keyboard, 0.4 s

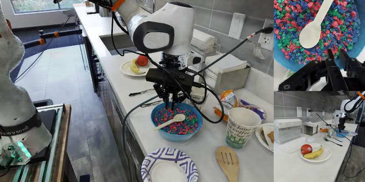R 108 414 526, -1 100 0, -90 -1 44, 18. Camera 485, -2 55 84, 100 4 0

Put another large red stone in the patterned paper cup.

> a1 f2
